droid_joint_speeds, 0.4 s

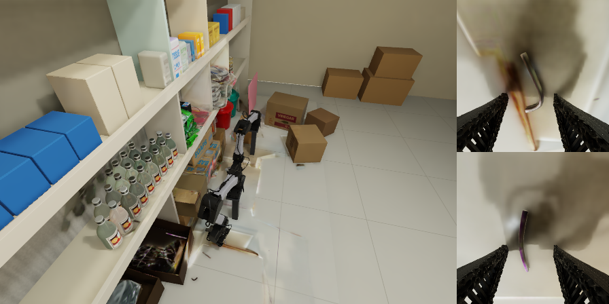R joints 80 171 90 -8 0 80, 68 0 14, 0 0 -100, 0 -100 0, 72. L joints 77 170 49 31 -2 87, 43 571 13, -3 0 -100, -18 -98 0, 71. Camera -180 1265 1370, 19 -75 -64, -97 -25 0

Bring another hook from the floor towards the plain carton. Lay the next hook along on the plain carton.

[0.00, -0.01, 0.01, -0.01, 0.00, 0.00, 0.35, 0.00, 0.00, 0.00, 0.00, 0.00, 0.00, 0.36]
